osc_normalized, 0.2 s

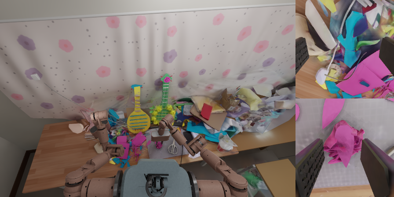R 403 -61 67, 0 0 -100, 10 -100 0, 40. L 434 411 133, 4 -2 -100, 68 -74 4, 82. Camera -90 38 1279, 64 1 -77, 2 -100 0

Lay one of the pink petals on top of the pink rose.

[0.001, 0.011, 0.080, -0.004, -0.001, 0.002, 0.01, 0.000, 0.000, 0.000, 0.000, 0.000, 0.000, -1.00]
